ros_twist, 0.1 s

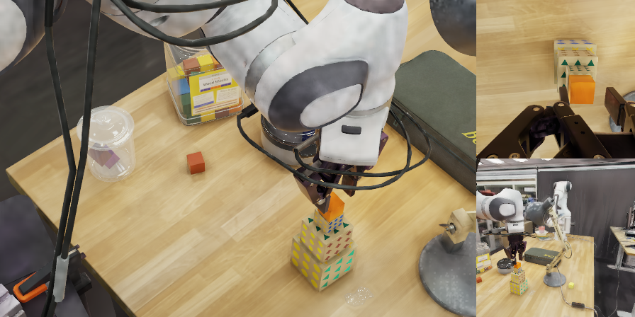R 534 -30 193, 0 1 -100, 100 10 0, 42. Camera 127 -459 1000, 32 53 -78, 86 -51 0

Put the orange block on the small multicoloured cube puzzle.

twist: {linear: {x: 0.002, y: 0.002, z: 0.238}, angular: {x: -0.01, y: -0.03, z: 0.00}}
gripper: {position: 0.082}
